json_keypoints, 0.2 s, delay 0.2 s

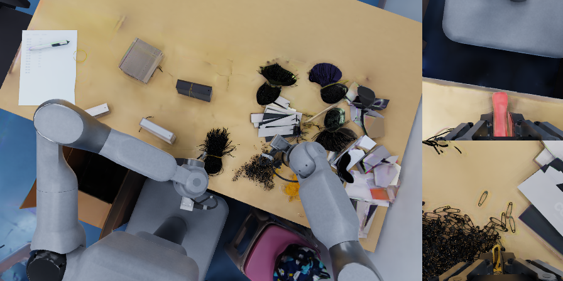R 482 -257 10, 4 17 -99, 97 -24 0, 7. L 299 -28 11, 0 0 -100, -18 98 0, 15. Camera 337 -68 1137, 10 3 -99, 36 -93 0
{"right": {"points": [476.3, -277.2, 128.0, 468.3, -254.2, 9.8, 494.8, -260.7, 9.9]}, "left": {"points": [298.6, -28.3, 131.2, 296.0, -10.9, 11.2, 302.2, -45.8, 11.2]}}

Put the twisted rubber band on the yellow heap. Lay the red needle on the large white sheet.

{"right": {"points": [475.0, -278.4, 149.7, 469.7, -256.1, 31.5, 489.2, -260.8, 31.4]}, "left": {"points": [298.7, -28.5, 160.6, 297.4, -18.6, 40.6, 300.9, -38.2, 40.6]}}
